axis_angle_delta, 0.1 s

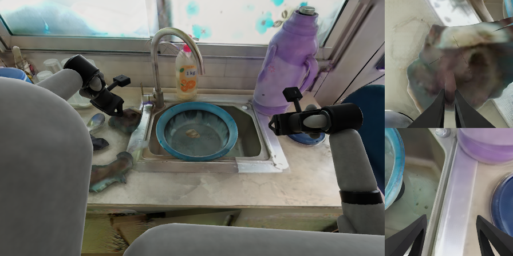R 548 -228 266, 65 17 -74, 24 -97 -1, 55. L 584 345 247, 31 -19 -93, -52 -85 0, 10. Base. Camera 65 61 725, 70 1 -72, 5 -100 3

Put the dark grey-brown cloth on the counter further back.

right position: 0.0 0.0 0.0; rotation: 0.76 0.46 0.45 0.1; gripper: 5.5
left position: 0.1 0.0 0.1; rotation: 0.63 -0.77 -0.05 0.3; gripper: 3.1
